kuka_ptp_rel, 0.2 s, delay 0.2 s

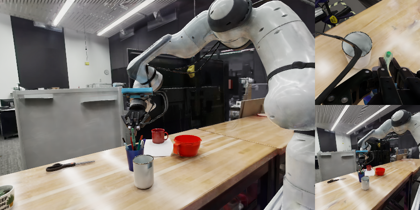R joints -20 26 30 -101 25 95 45, 502 203 172, -53 51 -68, 70 72 0, 13. Camera -39 506 337, 78 -62 -9, -63 -78 -3

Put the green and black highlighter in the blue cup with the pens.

PTP_REL {A1 0.16, A2 0.57, A3 -0.19, A4 0.04, A5 -0.18, A6 0.43, A7 -0.21}
GRIP(0.0)
